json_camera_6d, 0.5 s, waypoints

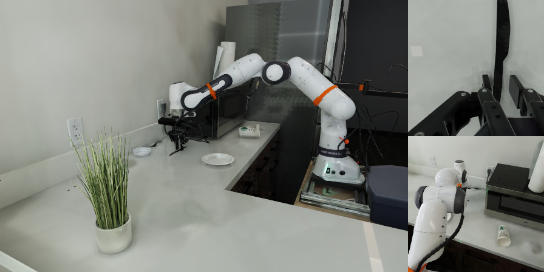R -131 63 1358, 2 96 28, -88 -11 46, 28. Camera 447, 0 -96 -27
{"arm": {"position": [-0.131, 0.063, 1.358], "rotation": [-0.470, 0.254, -0.846, -0.883, -0.114, 0.456], "gripper": 0.028}}

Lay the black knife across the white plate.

{"arm": {"position": [-0.131, 0.070, 1.361], "rotation": [-0.467, 0.252, -0.847, -0.884, -0.131, 0.449], "gripper": 0.028}}
